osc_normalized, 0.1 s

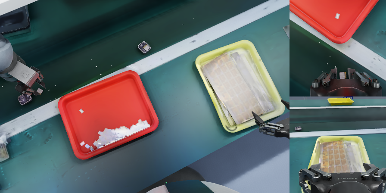R 305 -341 135, 80 20 -56, 25 -97 1, 103. L 469 405 60, -2 -3 -100, -80 60 0, 28. Camera 147 70 938, 28 -3 -96, -12 -99 0

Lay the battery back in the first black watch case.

[0.000, 0.000, 0.000, 0.000, 0.000, 0.000, -1.00, 0.017, 0.036, -0.022, -0.026, 0.018, 0.016, 0.45]
